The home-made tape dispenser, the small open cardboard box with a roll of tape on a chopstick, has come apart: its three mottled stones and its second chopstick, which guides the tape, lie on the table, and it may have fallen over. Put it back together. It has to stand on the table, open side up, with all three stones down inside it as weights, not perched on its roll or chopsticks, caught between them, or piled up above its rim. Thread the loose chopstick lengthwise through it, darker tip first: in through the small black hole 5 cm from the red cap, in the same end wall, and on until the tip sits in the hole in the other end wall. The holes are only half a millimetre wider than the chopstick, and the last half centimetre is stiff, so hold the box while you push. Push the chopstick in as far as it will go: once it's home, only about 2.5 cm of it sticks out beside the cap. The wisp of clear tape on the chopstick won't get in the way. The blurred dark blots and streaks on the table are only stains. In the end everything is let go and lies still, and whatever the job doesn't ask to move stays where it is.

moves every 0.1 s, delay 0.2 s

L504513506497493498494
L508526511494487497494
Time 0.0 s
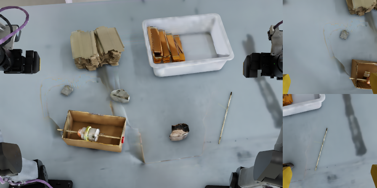C558 R589691385499587549600503496093 L410690391503587550600497501093

L511537516492481495491
L510540519491477495494
L507538520492474496491
L507537520493473496494
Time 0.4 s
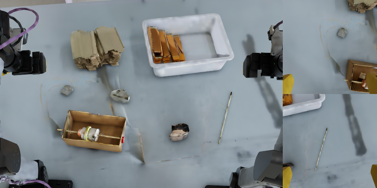C558 R589691385499587549600503496093 L414700394501591542599493512082

L508538519493472496491
L508538519492472496494
L509539519492472496491
L509539518492472496494
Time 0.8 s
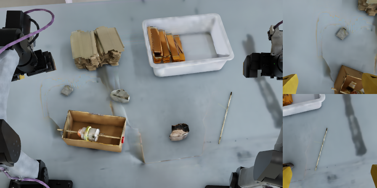C558 R589691385499587549600503496093 L418712399497594533593491535071

L509540516491473496491
L509540515491473496494
L510541514491474496500
L511540514490474496500
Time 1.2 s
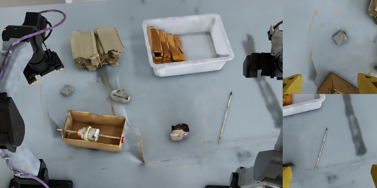C558 R589691385499587549600503496093 L422725405495597523581491557060

L508528508493481498500
L508524508493482498500
L509519508495483497500
L510520509495484497500
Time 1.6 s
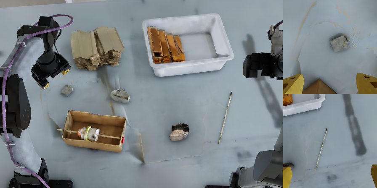C558 R589691385499587549600503496093 L424736409494599514568494573060

L509514507496488497500
L509510506496490497500
L508507507497491497500
L508508506496492498500
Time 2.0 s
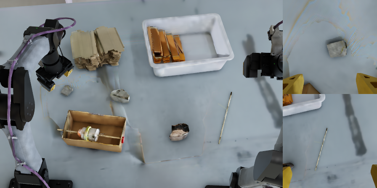C558 R589691385499587549600503496093 L426743411495599509558496581060

L508509504496493498500
L508508502496493498500
L508507502496494498500
L507506503496494498500
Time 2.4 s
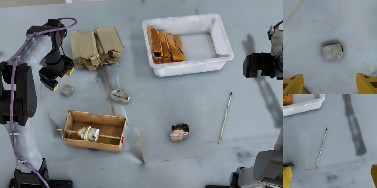C558 R589691385499587549600503496093 L427746412495600507552497585060

L507507503496494498500
L506505501496496498500
L506502499497497499500
L505500498497498499500
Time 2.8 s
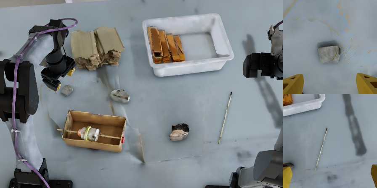C558 R589691385499587549600503496093 L428748414496600505548497588060

L505499498497499499500
L504499498
L504499498
L503500496497499500500
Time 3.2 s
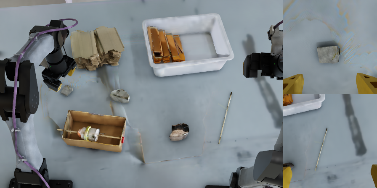C558 R589691385499587549600503496093 L429748414497600505547497588060

L502501493496500500500
L501501492496500500500
L500501494497500500500
L499500496
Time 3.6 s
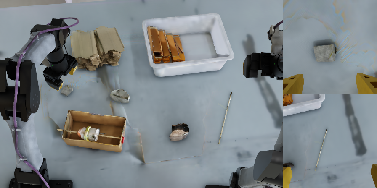C558 R589691385499587549600503496093 L430748414497600504547498588060

hold
hold
hold
hold
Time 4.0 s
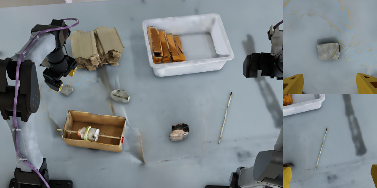C558 R589691385499587549600503496093 L430748413497600502547499588060

hold
L499512500
L499521500
L498528500
L498527501
L498524503
L498521504
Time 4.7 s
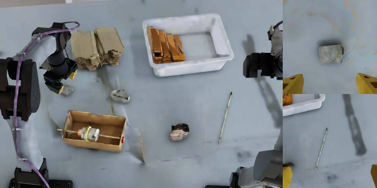C558 R589691385499587549600503496093 L430753412497600500547501588060

L498520503
L498520502
L498518502
L498517502
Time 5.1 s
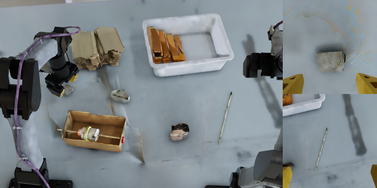C558 R589691385499587549600503496093 L430757412497600501547500588060

L498517502
L498517502
L498515501
L498512501
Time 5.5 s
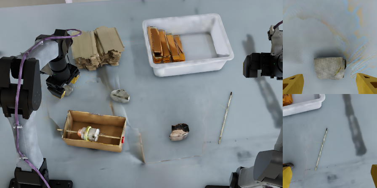C558 R589691385499587549600503496093 L430760413497600501547500588060

L498509500
L498509500
L498509499
L498509499
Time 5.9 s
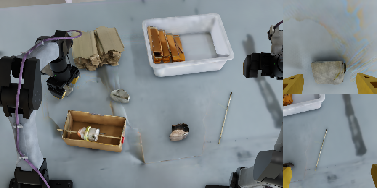C558 R589691385499587549600503496093 L430761413497600502547500588060

L498507500
L499504501
L500501501
L499500500
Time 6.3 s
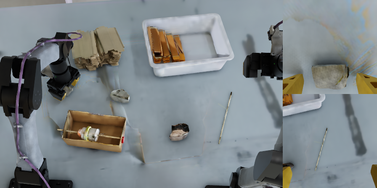C558 R589691385499587549600503496093 L430763413497600502547499588060

hold
hold
L500500500500501500460
L500500500500501500460
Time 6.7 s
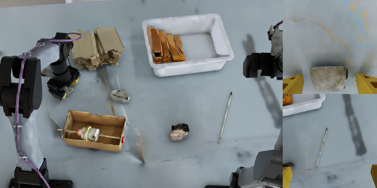C558 R589691385499587549600503496093 L430763413497600503547499588060

L499500500500501500460
L499500499500501500462
L500500499500500500462
L500500500500500500462
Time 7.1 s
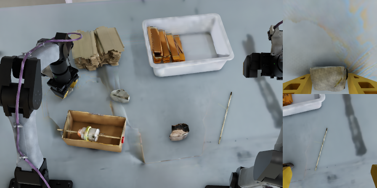C558 R589691385499587549600503496093 L430763413497600503547499588038

L499500500
L500500499
L500499500
hold
L505488494500503501490
L510476488499506502490
L515470481498513505490
L518464476498519507490
L519462474498523510490
L516464473498524511490
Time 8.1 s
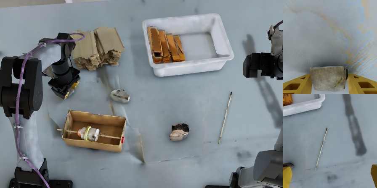C558 R589691385499587549600503496093 L433760410496600501555501583038

L513468471497524512490
L511470470497525512490
L511470470497525513490
L511470470497525513490
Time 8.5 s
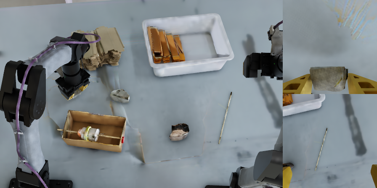C558 R589691385499587549600503496093 L440753404489599502574507567038

L511471471497525513490
L510471471497525513490
L510471471498524513490
L510471471498524513490
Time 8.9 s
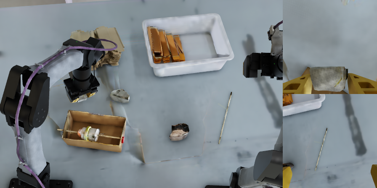C558 R589691385499587549600503496093 L447748396481598503587516546038

L510472471498524513490
L509472471498525513490
L509473471499525513490
L509472472499524512490
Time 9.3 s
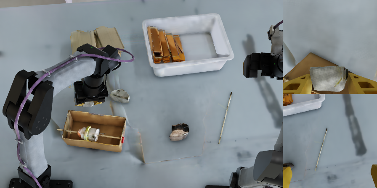C558 R589691385499587549600503496093 L453744389473596505594525522038

L502475480500517510490
L500477483500515510490
L500478485501514509490
L502478485501514509490
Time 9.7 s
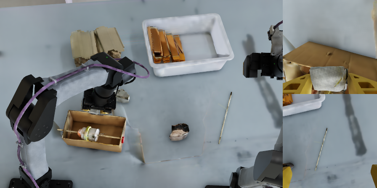C558 R589691385499587549600503496093 L458741382467594509595533501038

L502479488502512507490
L499481491502510506490
L498482493502509506490
L499484493502510506490
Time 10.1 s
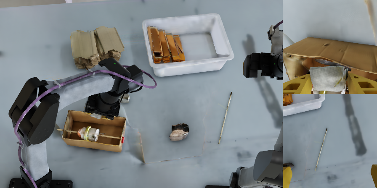C558 R589691385499587549600503496093 L461740378464593512592537490038

L499485492502510506490
L499486492502509506490
L498487492502509506490
L496487493502507506490
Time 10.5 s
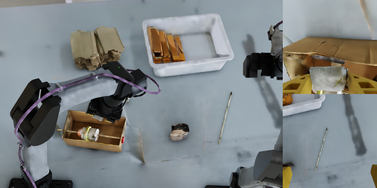C558 R589691385499587549600503496093 L463740377464592514590539482038

L493487495502505505490
L491488496502504505490
L491488497502503505490
L492487497502502505490
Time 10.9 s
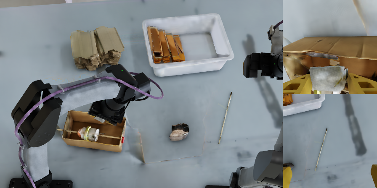C558 R589691385499587549600503496093 L464740376463592516589540478038

L493486498502502504490
L494487498502502503490
L496489499
L499492500
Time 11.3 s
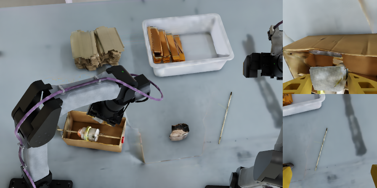C558 R589691385499587549600503496093 L462739375460590517587543477038

L500496501
L502499502
L503499502
L503500502
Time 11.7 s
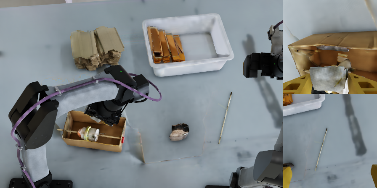C558 R589691385499587549600503496093 L461737375459590518587544476038

L502500501
hold
hold
hold
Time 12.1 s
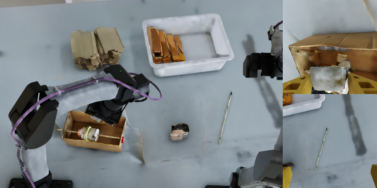C558 R589691385499587549600503496093 L462736375460590519587544477038

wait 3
L503509502500499499490
L506516504501499498490
L506523504
L505530503
L501535501
L500537501
L501529501
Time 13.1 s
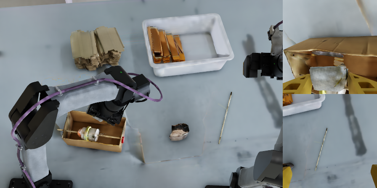C558 R589691385499587549600503496093 L463740376462590520588542477038

L500527501
L500526501
L498527500
L498524500
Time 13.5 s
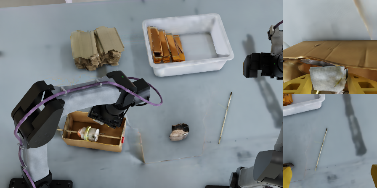C558 R589691385499587549600503496093 L463745376462590521588542477038

L497522500
L496522499498499502490
L495523498497499502490
L494523497497499503490
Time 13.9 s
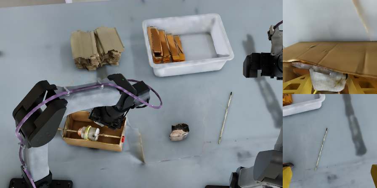C558 R589691385499587549600503496093 L463748376462590521588542477038

L494522497497499503490
L494519497498499502490
L495517497
L495515497
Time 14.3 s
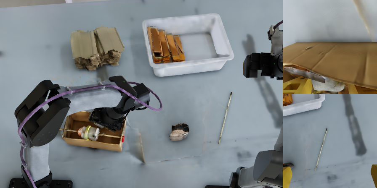C558 R589691385499587549600503496093 L463750376461590520587543477038

L496513498
L495513498
L495513498
L496511498
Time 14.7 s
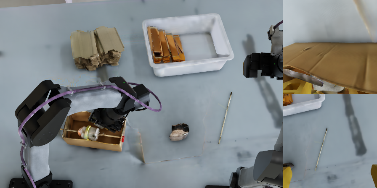C558 R589691385499587549600503496093 L463751376461590520587543477038

L498508500
L499504500
hold
hold
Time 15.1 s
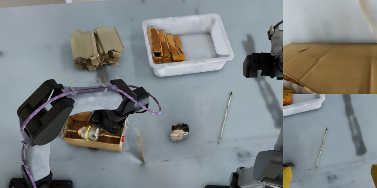C558 R589691385499587549600503496093 L462754375460590519587544477038

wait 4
L500500499499500500514
L500500499499500500509
L500500499499500500508
L500500499
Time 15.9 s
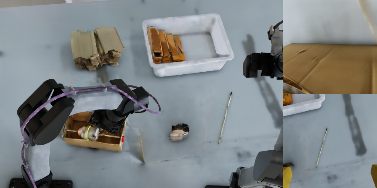C558 R589691385499587549600503496093 L462754375460590519587544477049

hold
hold
hold
L500492501
